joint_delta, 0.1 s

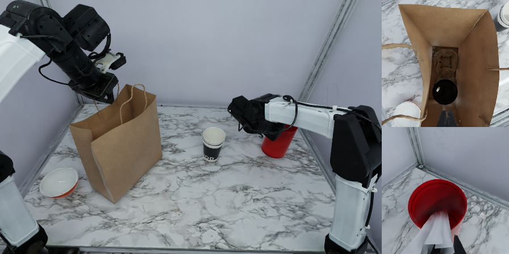R joints 33 113 91 -63 64 86, 404 -319 190, 52 -73 -44, -82 -57 -3, 12. L joints -32 99 130 -96 -2 -6, 294 224 351, 40 -18 -90, -42 -91 0, 3. Camera -180 11 682, 75 -2 -66, 1 -100 4

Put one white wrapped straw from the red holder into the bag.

R490499502507498495501 L500500500500500500499
